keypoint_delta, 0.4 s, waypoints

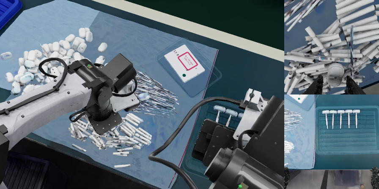R 166 578 157, 19 88 44, 92 -1 -38, 94. L -99 827 288, 0 100 0, 54 0 -84, 29. Camera 890, 0 91 41, 100 0 0

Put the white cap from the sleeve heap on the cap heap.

R500500500 L498515498500500492495501500
